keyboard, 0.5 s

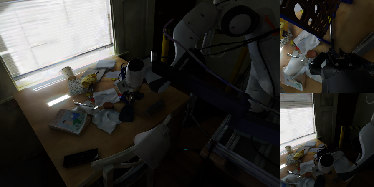R -47 698 800, -9 91 39, 94 21 -26, 38. Camera 784, 0 63 77, 100 -1 0

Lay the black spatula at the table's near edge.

> a6 f34 w15 i1 q1 j3 x1
